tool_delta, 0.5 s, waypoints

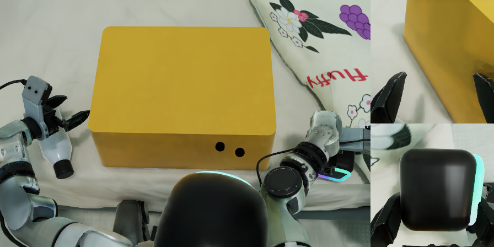R 317 832 281, 34 94 -10, -24 -2 -97, 70. L -286 749 388, 59 43 68, 80 -18 -57, 77. Camera 1351, -3 91 41, 100 3 0

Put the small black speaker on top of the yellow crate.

R505498495501501502458 L501500500500500500501
